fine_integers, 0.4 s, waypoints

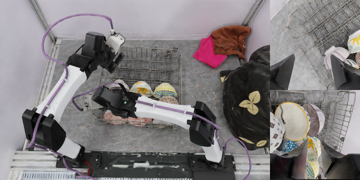R 264 138 181, 63 37 -69, 73 2 68, 29. L 405 160 257, 69 -36 -63, -61 -76 -24, 73. Camera -143 26 978, 48 2 -88, 2 -100 -2
26447,13814,18102,17166,20360,10804,2865,40506,15988,25687,25578,-10658,13143,7284

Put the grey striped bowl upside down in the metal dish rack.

30458,13295,17302,16644,19229,10613,2776,39282,17163,28487,24979,-8467,13453,7440
